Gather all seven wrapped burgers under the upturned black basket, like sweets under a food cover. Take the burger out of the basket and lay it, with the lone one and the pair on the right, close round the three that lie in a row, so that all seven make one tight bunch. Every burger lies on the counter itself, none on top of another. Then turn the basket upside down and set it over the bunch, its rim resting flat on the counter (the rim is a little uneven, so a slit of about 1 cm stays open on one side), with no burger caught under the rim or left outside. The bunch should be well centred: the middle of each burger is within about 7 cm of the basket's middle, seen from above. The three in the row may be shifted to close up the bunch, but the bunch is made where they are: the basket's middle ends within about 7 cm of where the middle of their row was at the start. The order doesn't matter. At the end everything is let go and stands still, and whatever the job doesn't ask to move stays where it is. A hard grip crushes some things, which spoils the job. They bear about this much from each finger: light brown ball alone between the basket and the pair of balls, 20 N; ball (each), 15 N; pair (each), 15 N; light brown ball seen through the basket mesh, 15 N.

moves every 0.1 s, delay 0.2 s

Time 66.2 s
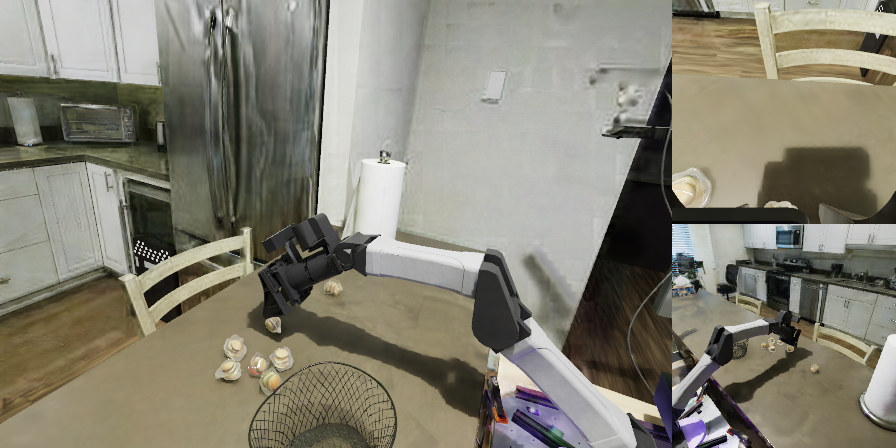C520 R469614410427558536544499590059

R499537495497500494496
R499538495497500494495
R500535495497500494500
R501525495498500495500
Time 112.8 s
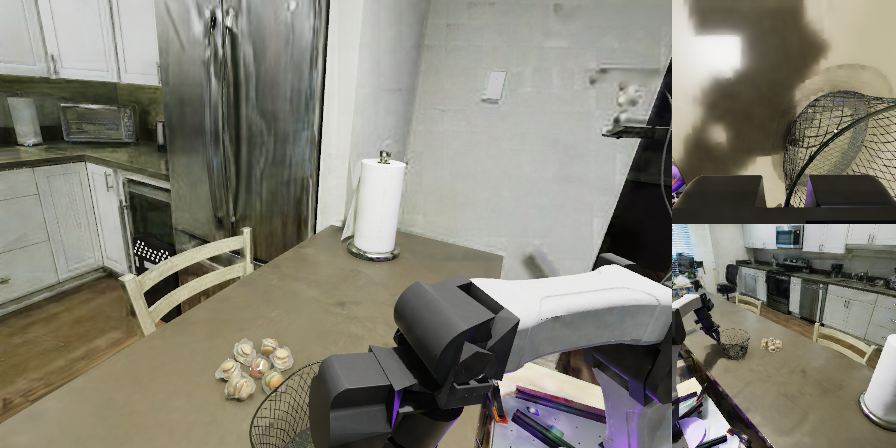C520 R524606324479595521423470556004

R497458501487524518497
R496449499485524522497
R497444498484524523497
R498440500484523525497
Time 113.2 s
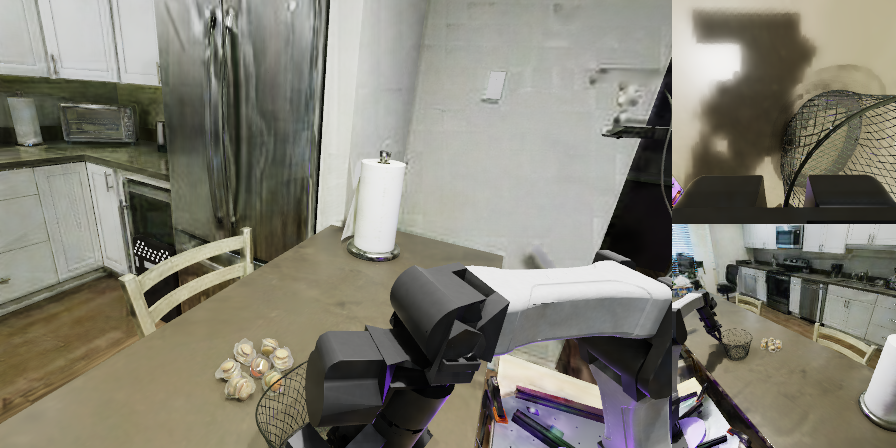C520 R523604325477595521435469569004

R496438501485523526497
R495438503484523526497
R492439503484523527497
R491441504484523527497
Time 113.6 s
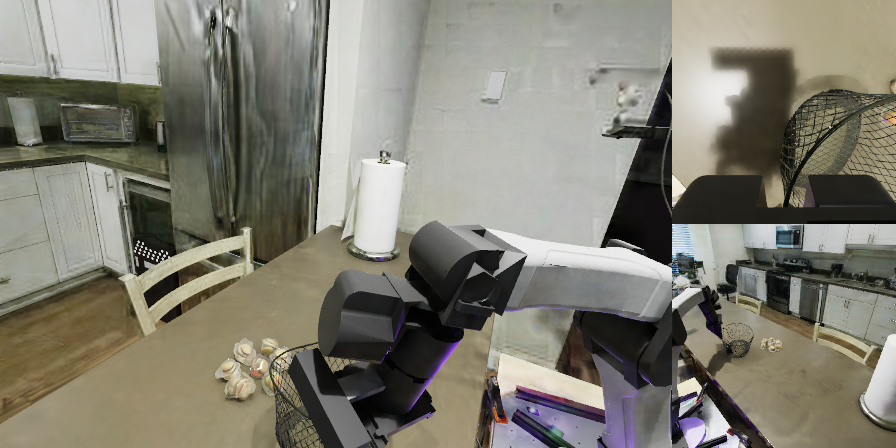C520 R522596326468593516456470584004

R489441504484522528497
R486440504483522530497
R483438504482521531497
R482437505482521532497
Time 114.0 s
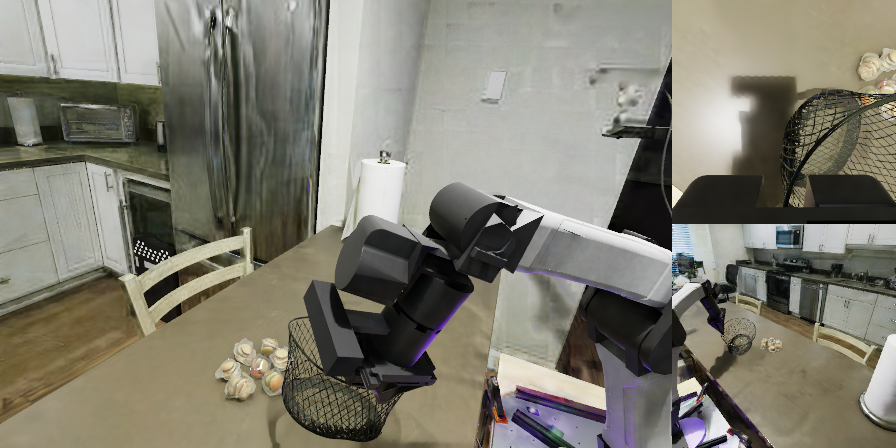C520 R520589329461591515479475594004

R481437506482520533497
R480437506482520533497
R480438506482519533497
R481442507482518531497
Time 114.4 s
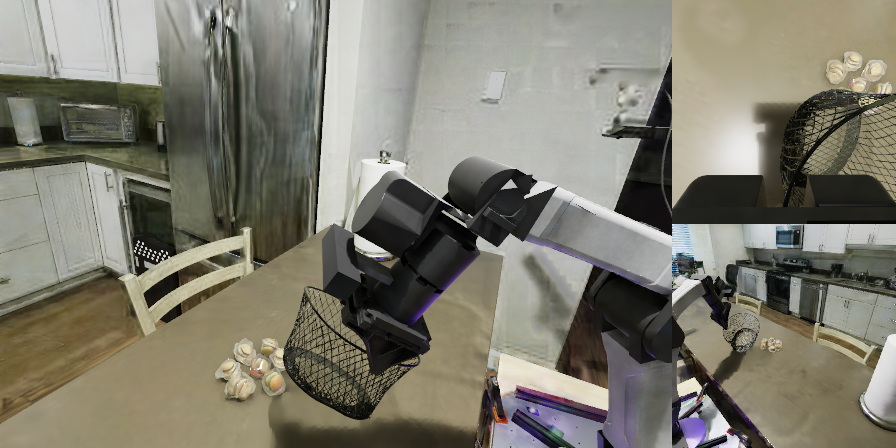C520 R516581333449585514503485599004

R481445508481518530497
R479446509481517531497
R479444509481517532497
R479441509481516533497
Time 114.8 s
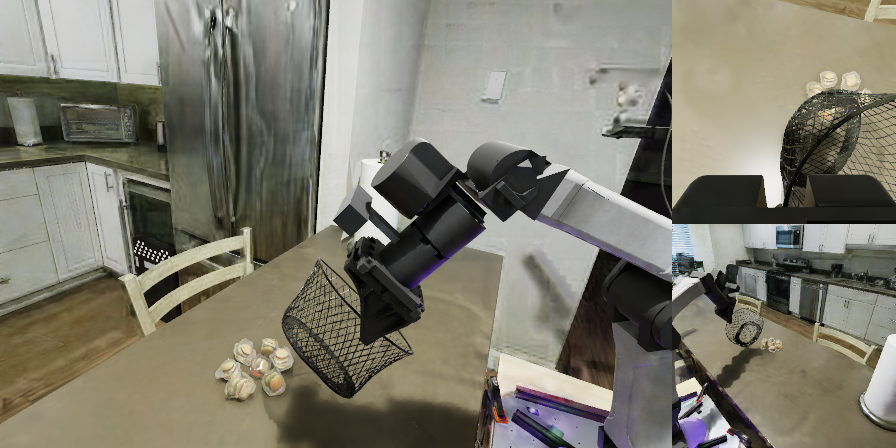C520 R511574338438577514523502597004

R478437509481515534497
R477436510481514535497
R477436510482514535497
R477436510482513535497
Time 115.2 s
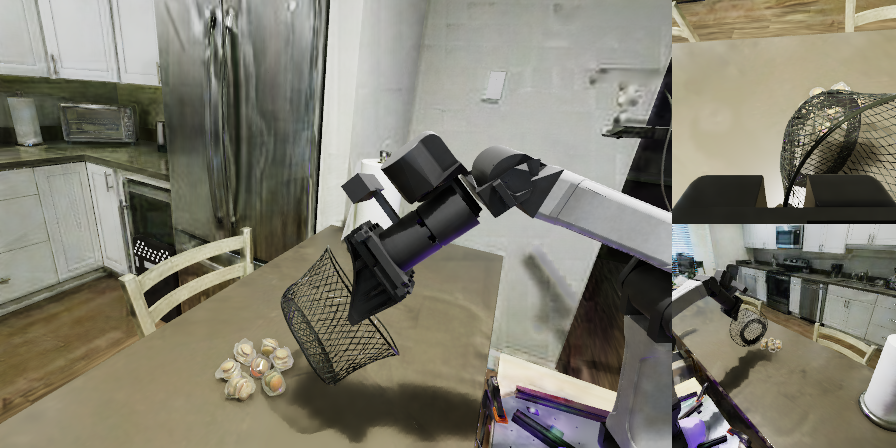C520 R505569344428567515540524588003

R477435510482512535497
R477433511481511536497
R478432511482511537497
R478431511482510538497
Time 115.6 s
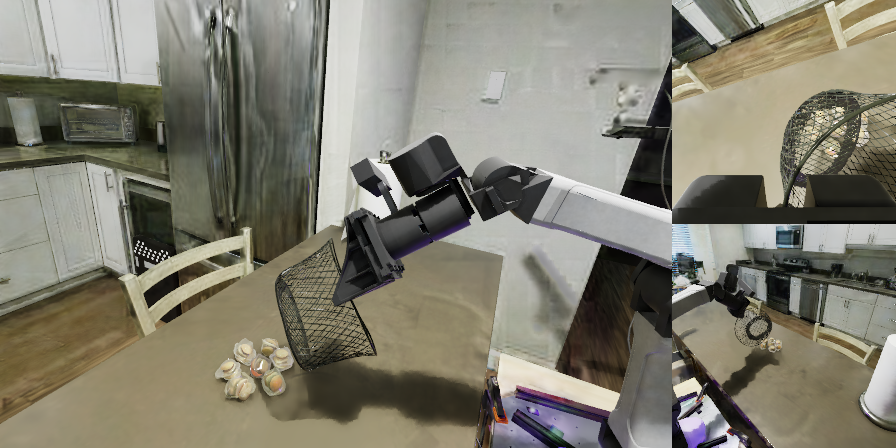C520 R500566350420558516547542577003

R479429510482509538497
R479427510482508539497
R486428504488505534497
R487428504489505534497
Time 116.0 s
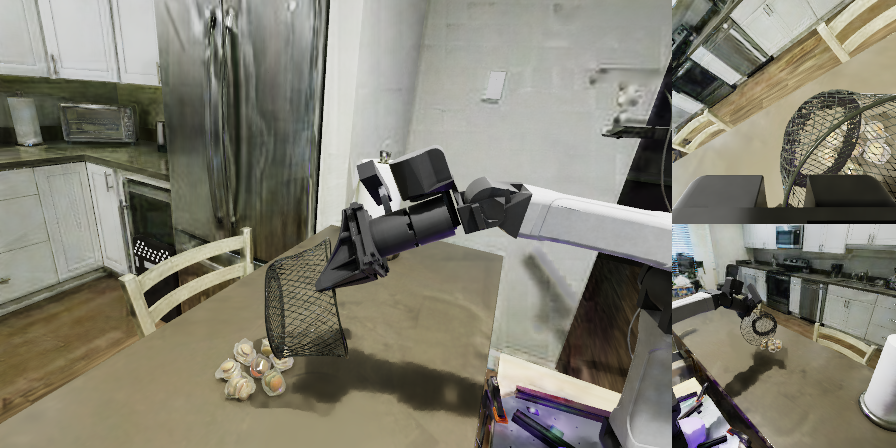C520 R492563358413545519546566559003

R486427505488504536497
R484430508485504538497
R483432511484504539497
R482432511484504539497
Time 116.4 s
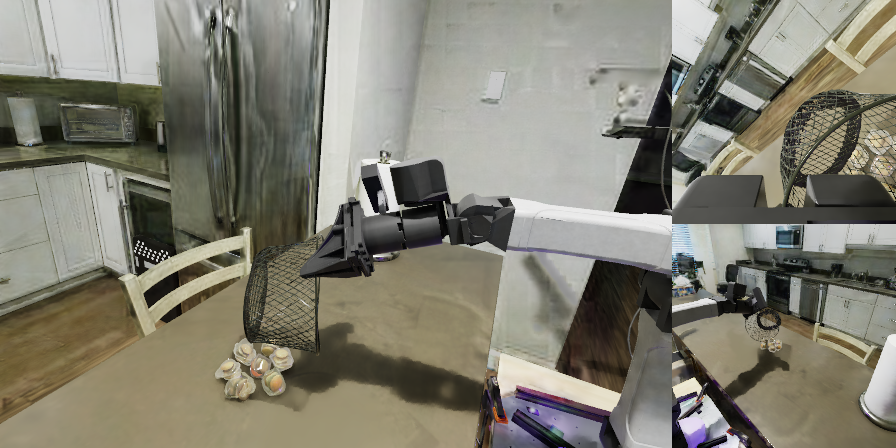C520 R487559361408533520539578548003

R479436509484502539497
R477443509484501539497
R477451509483500537497
R479453508484499537497
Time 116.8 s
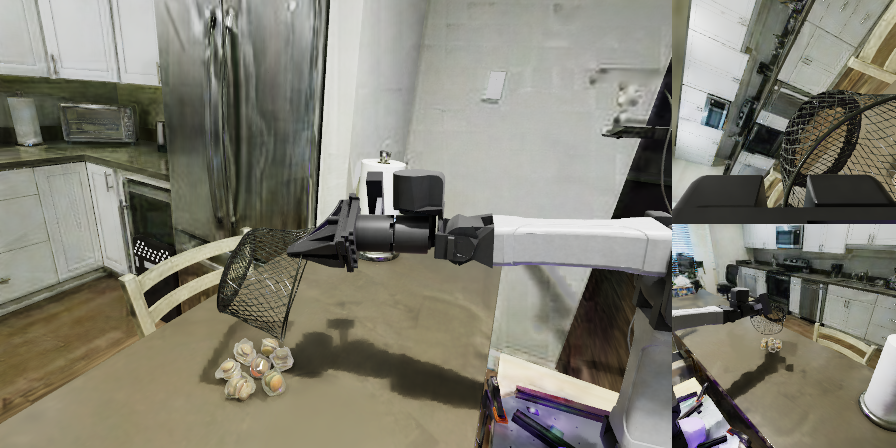C520 R481552368404513524521592533003

R489450504489499531497
R493447502491499531497
R497444502493499530497
R496446502493499530497
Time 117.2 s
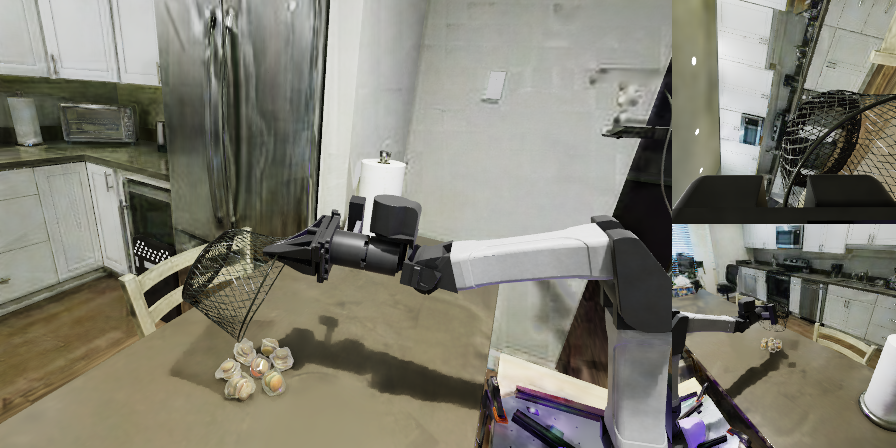C520 R472554372403499524503599516003

R497452502494499526497
R499452502496499522497
R501448501498500521497
R501442500500501520497
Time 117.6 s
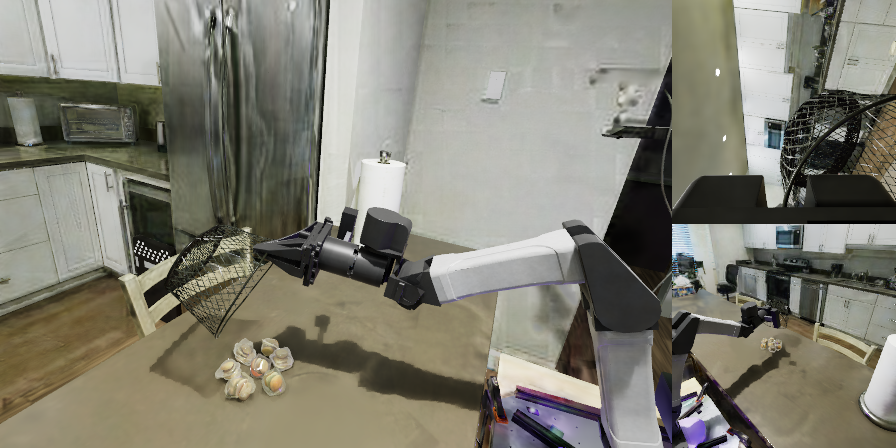C520 R469554374403490523492599509003

R501440500501501520497
R502442500501501519497
R504447499501501518497
R505450498501501516497
